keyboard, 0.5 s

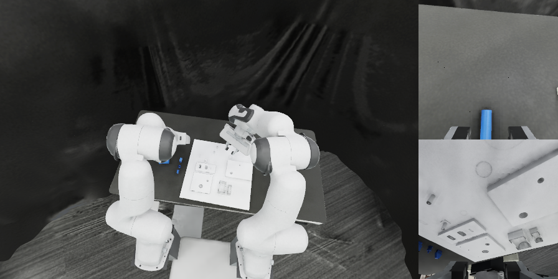R 138 1084 603, -49 69 -53, 74 0 -67, 30. L -189 1135 694, 2 90 43, 100 -1 -2, 30. Camera 1215, 2 85 53, 100 -2 0

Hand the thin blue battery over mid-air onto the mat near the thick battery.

L> f2 x1
